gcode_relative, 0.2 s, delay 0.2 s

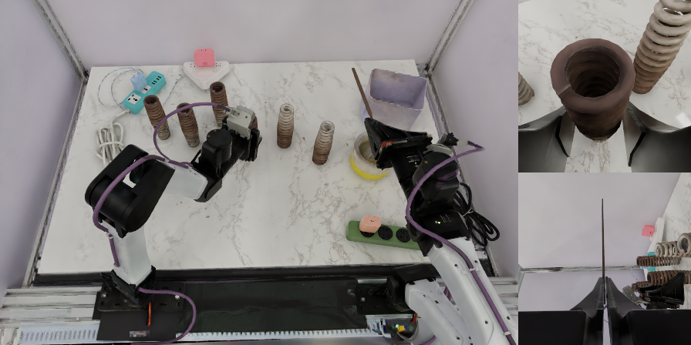R 297 -212 301, 98 18 -2, -2 0 -100, 3. L 415 54 91, 87 -45 -22, -46 -89 0, 47. Camera -184 15 936, 49 1 -87, 2 -100 -1

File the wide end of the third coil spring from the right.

T1 G91 G1 X0.0 Y0.0 Z0.0 A0.0 B0.0 C0.0 S0.0
T2 G91 G1 X2.5 Y-2.1 Z24.2 A-0.8 B-1.5 C-0.1 S1.3
